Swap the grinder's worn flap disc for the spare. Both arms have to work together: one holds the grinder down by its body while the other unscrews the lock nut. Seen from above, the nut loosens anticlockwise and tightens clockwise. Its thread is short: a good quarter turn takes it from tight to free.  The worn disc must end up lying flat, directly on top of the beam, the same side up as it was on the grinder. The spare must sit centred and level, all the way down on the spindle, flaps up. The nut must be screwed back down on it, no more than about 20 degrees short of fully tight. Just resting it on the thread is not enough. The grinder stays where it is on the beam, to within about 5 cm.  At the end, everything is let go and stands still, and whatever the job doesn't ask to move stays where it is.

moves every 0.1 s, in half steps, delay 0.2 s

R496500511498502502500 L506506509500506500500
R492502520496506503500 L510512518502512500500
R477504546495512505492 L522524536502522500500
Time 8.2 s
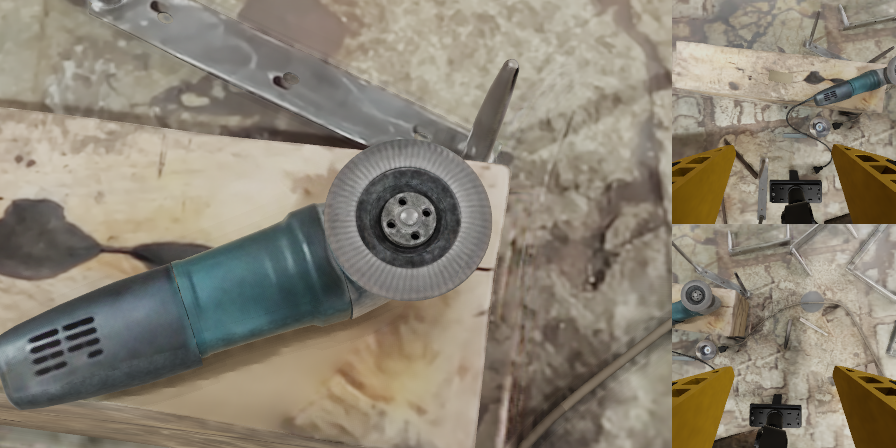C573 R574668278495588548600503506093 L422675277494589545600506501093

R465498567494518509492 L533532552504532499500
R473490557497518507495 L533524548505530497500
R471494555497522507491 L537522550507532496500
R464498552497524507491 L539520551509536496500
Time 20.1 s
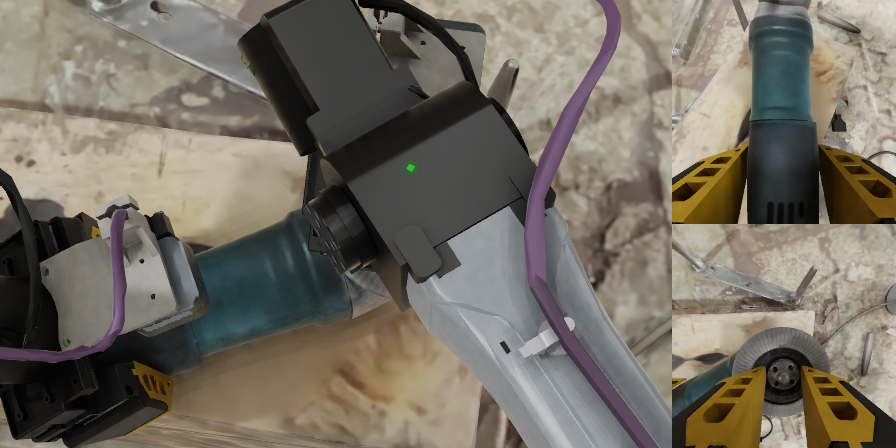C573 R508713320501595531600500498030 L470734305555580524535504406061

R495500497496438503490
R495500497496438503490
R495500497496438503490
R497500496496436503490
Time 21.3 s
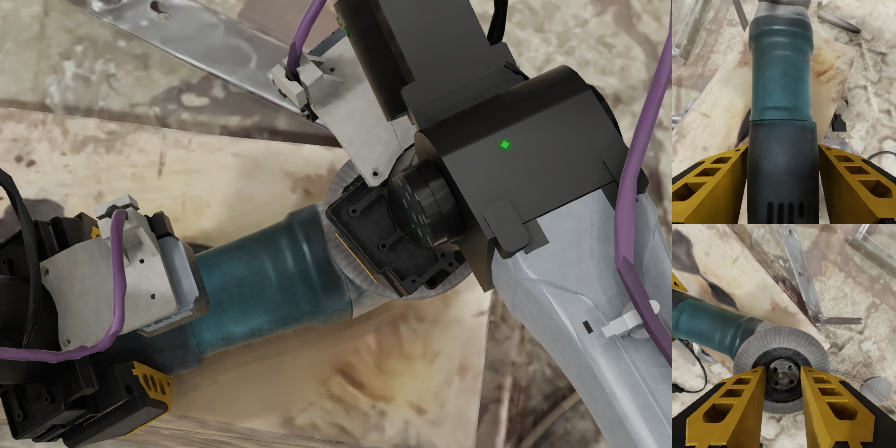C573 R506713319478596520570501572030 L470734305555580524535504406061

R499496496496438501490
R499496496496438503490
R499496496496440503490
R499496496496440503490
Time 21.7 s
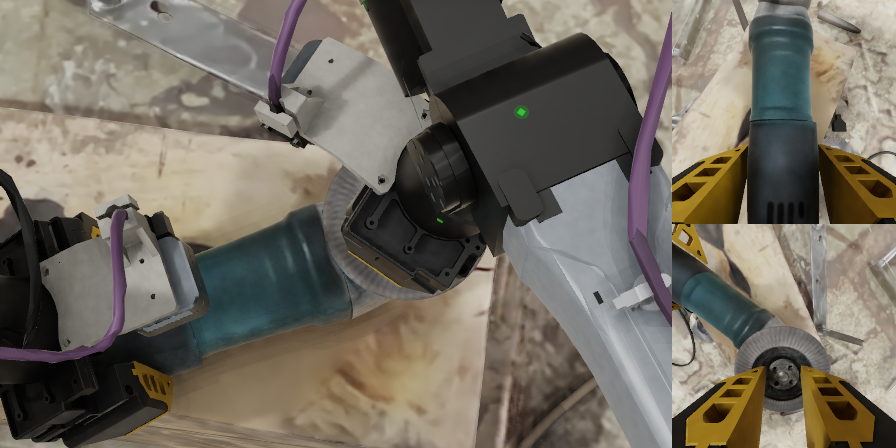C573 R505713318474596512546502589030 L470734305555580524535504406061

R499496496498440502490
R499498496499446504490
R501498496499452504490
R501498496497468505490
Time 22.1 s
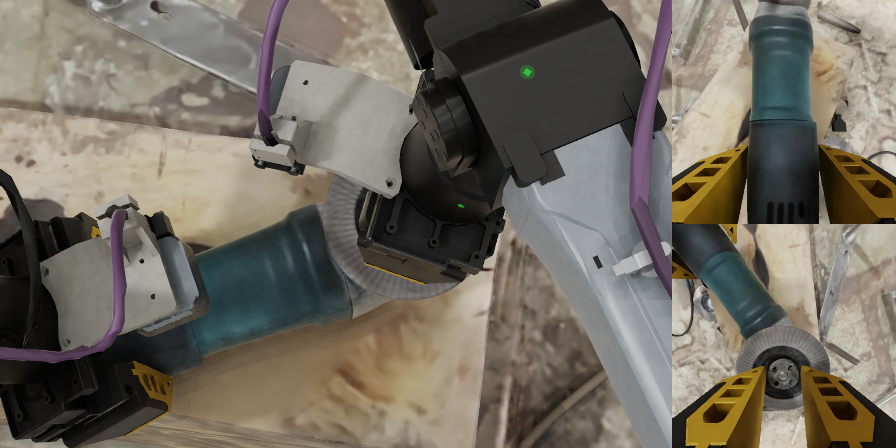C573 R504712317473596502516503599030 L470734305555580524535504406061

R502498498497480505490
R500496498497490505490
R500494500499494506490
R500490500499496506490
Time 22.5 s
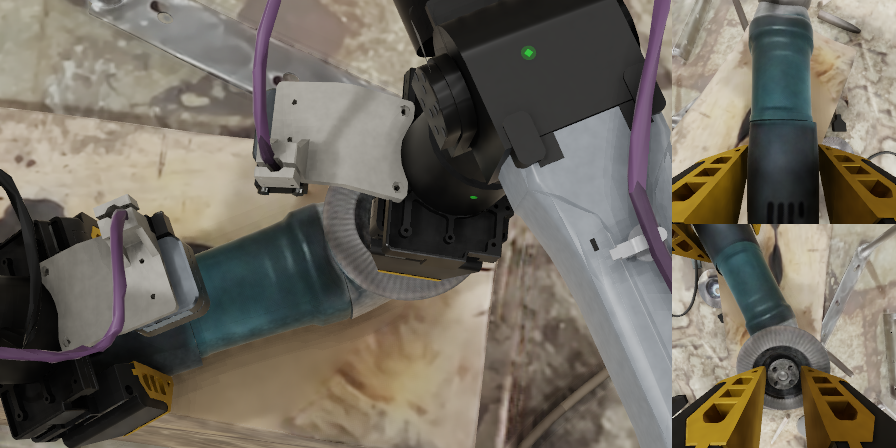C573 R504712317473596499504503600030 L470734305555580524535504406061

R500484500501498506490
R500476500502498508490
R500470500504498507490
R500460500506498509490
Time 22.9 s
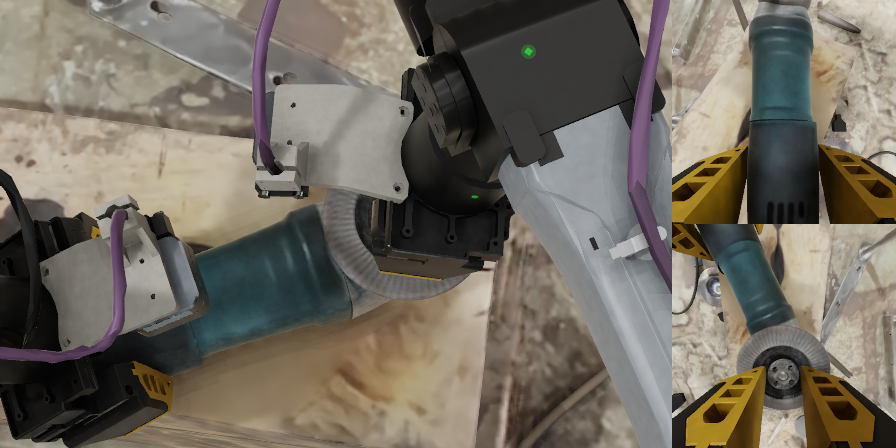C573 R504712317473596498503503600030 L470734305555580524535504406061

R498452502510500510490
R498446502510500510490
R500440502511500512490
R500440500510500510490
R500440500511500512490
R500442502511500512490
R500442502510500510490
R500442500510500510490
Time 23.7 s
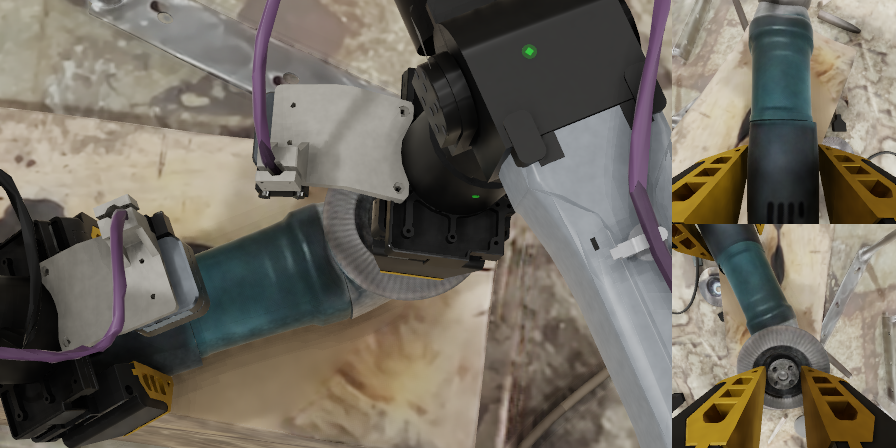C573 R504712317473596498502502600030 L470734305555580524535504406061

R500442500510500510490
R500452498508500509490
R500462498508500507490
R502476498
R501494496
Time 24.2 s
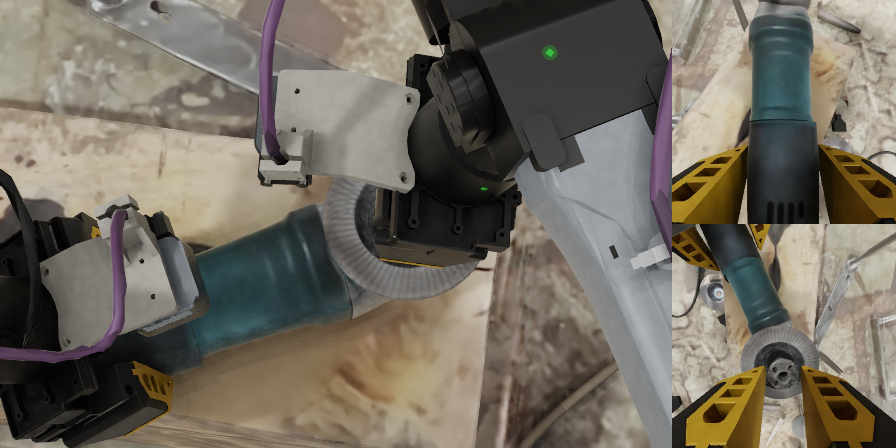C573 R504707318469595502503498600030 L470734305555580524535504406061

R502508498
R502516498
R504518497
R502518498
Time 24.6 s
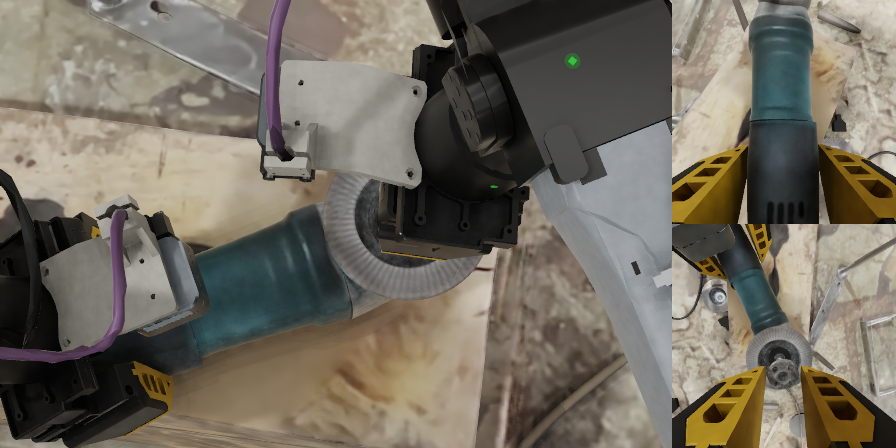C573 R504703317467594505502495600030 L470734305555580524535504406061

R502516498
R500508500
hold
hold
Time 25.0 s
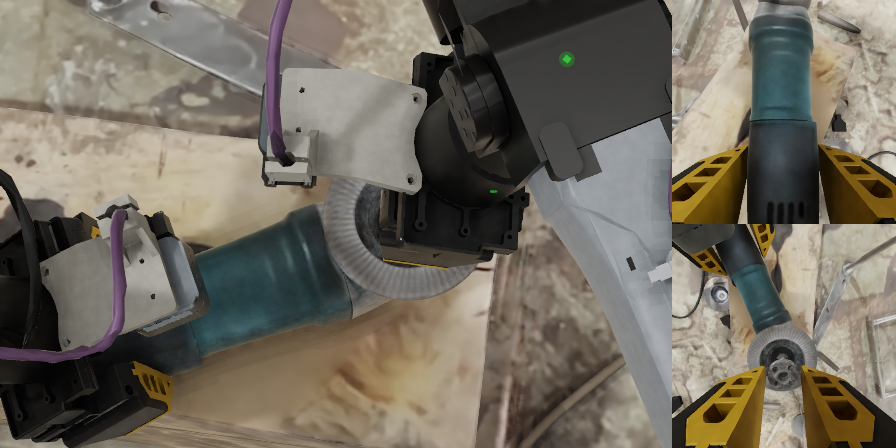C573 R504705317468595503502498600030 L470734305555580524535504406061

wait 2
R507500503498500502490 L500502500500500500515
R513498505499502506490 L500500500500500500515
R530492506499506515490 L500478500506500499517
R542486506498508521490 L499458496510500498500
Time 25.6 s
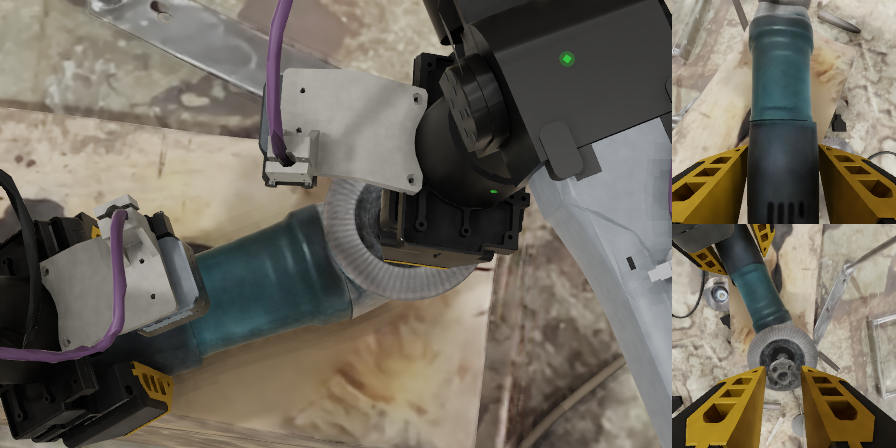C573 R505705317468595503503498600030 L470733305555580524535505406068

R550466504504510530490 L499430494516500499500
R548450506510510537490 L499402494524500497500
R539450502512508536490 L499392494526500497500
R540454498513508542490 L506400501518488500500
